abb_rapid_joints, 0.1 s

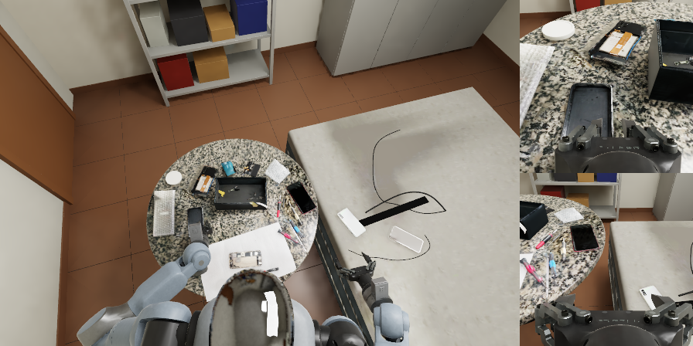R joints -120 67 70 135 29 -27 -27, 302 -340 111, 78 20 -59, 27 -96 3, 103. L joints 66 -42 -2 -124 -76 22 -65, 435 271 14, 68 16 -71, 23 -97 0, 28. Camera 10 -14 1235, 49 3 -87, 7 -100 0
T_ROB_R: MoveAbsJ [-119.9,66.7,70.2,134.7,28.7,-26.7,-26.6], vmax, fine, tool0;
T_ROB_R: g_MoveTo 103.2;
T_ROB_L: MoveAbsJ [66.1,-41.7,-1.9,-124.4,-76.2,22.4,-64.7], vmax, fine, tool0;
T_ROB_L: g_MoveTo 28.4;

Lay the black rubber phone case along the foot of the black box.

T_ROB_R: MoveAbsJ [-120.1,66.7,70.3,134.6,28.8,-26.5,-26.6], vmax, fine, tool0;
T_ROB_L: MoveAbsJ [65.8,-41.9,-1.6,-123.5,-75.7,22.2,-64.0], vmax, fine, tool0;
T_ROB_L: g_MoveTo 27.7;
